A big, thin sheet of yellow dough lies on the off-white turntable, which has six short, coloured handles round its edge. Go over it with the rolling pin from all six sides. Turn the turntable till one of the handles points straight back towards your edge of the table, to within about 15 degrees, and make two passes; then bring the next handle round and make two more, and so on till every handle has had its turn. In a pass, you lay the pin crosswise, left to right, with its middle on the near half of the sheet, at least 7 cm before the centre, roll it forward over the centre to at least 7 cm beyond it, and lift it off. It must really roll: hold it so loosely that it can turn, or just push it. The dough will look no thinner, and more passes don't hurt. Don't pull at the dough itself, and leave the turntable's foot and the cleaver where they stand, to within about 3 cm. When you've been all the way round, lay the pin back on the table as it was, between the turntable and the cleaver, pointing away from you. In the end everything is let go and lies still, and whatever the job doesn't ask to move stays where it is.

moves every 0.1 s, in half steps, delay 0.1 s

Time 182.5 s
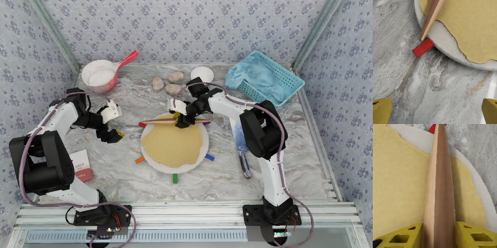C560 R485701372430572500497497600027 L434690359560577521535499406080

R495422432511504507490
R494434414508504505490
R488448413510506505490
R489460421515508507490
R495472424515512507490
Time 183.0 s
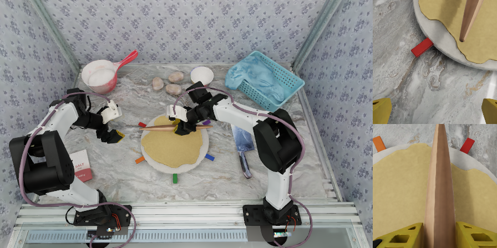C560 R485692357429571499495496600027 L434691358560577521535499406080

R495480426517512509490
R491482432519514511490
R490482443519514511490
R488478469517514511490
R489478483517514511490
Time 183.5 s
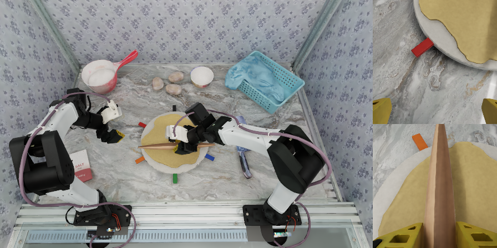C560 R485694338429571501495494600027 L434691359560577521535499406080

R491480487517514511490
R495486478515514511490
R495482480513512511490
R493478488513512511490
R492474499513512511490
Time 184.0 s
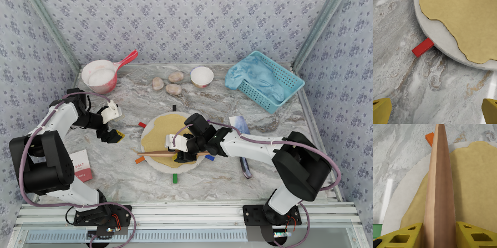C560 R485696332429570504497491600027 L434691359560577521535499406080

R492476499513510511490
R494480496513510511490
R496484494513510509490
R495482492513510509490
R494478498513510509490
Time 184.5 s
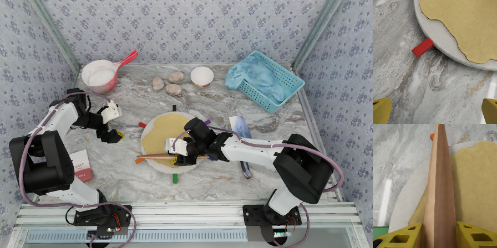C560 R485697329428569505498490599027 L434691359560577521535499406080

R494474504511510511490
R497472508511510511490
R497474508511510509490
R497474508511510509490
R497474508511510509490
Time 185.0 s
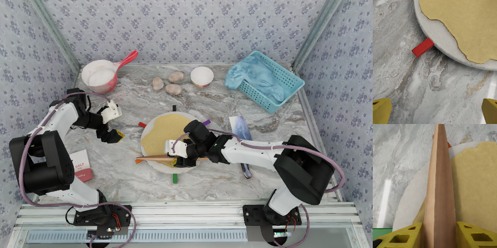C560 R485697328428569507498489599027 L434691359560577521535499406080

R497476508509508509490
R494484506507504508490
R496494506
hold
hold
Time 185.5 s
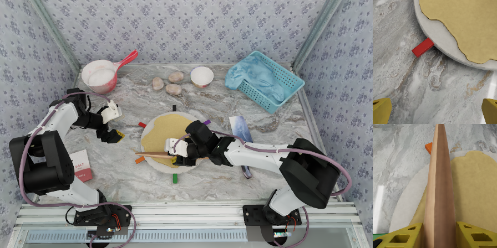C560 R484694330425565512503484599027 L434691359560577521535499406080

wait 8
R496514500494498494490
R492528503489496493490
R494540504483494489490
R494546506481492487490
R494532504481490491490
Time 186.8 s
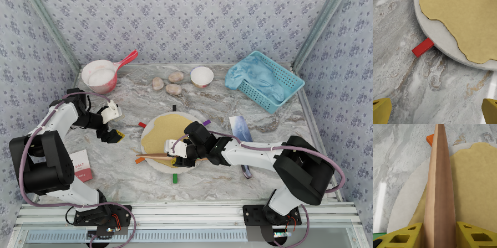C560 R484698329428568510502488599027 L434691359560577521535499406080

R496522504486492495490
R496512500490492497514
R496506498492492499506
R496506498492492499500
R498508498492494497500
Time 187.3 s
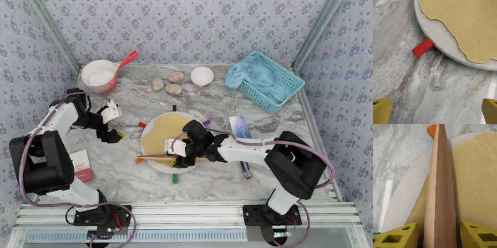C560 R484701330429570505500492600035 L434691359560577521535499406080

R498508500494496496500
R498508500494496496500
R500508498494496496500
R502508498496496496500
R502506496
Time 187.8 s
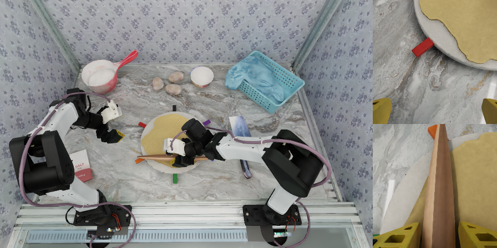C560 R483702330429570503498494600033 L434691359560577521535499406080

R502502498
hold
hold
hold
R500498506
